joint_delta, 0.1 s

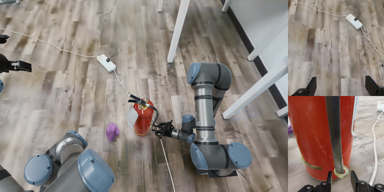R joints 86 -20 131 299 38 136, 309 -126 58, 45 76 -48, 86 -51 0, 37. L joints -44 -53 -110 -86 71 42, 370 510 729, 47 1 -88, -1 -100 -2, 88. Camera -105 41 1279, 50 -8 -86, -8 -100 4

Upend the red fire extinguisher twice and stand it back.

R510503495482503519501
